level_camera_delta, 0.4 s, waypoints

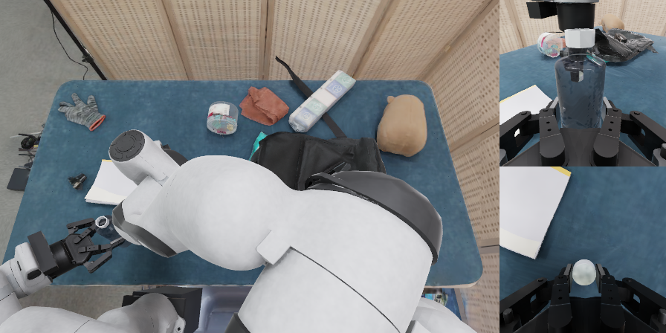R -229 770 215, 0 100 -1, 94 0 34, 29. L -360 715 101, 73 40 55, 60 -2 -80, 49. Camera 841, -1 93 37, 100 1 0

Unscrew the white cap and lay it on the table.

R499525501500501500471 L519513497510509489461
